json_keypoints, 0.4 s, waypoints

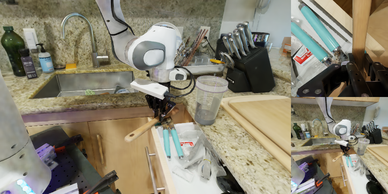R 474 -71 -26, 0 1 -100, -8 100 1, 22. Camera 38 -435 359, 62 63 -46, 72 -70 1
{"arm": {"points": [473.7, -72.4, 93.5, 475.4, -92.4, -26.6, 471.9, -50.5, -26.3]}}

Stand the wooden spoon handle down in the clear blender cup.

{"arm": {"points": [449.2, -71.4, 146.4, 452.9, -83.1, 26.6, 453.7, -63.1, 26.3]}}
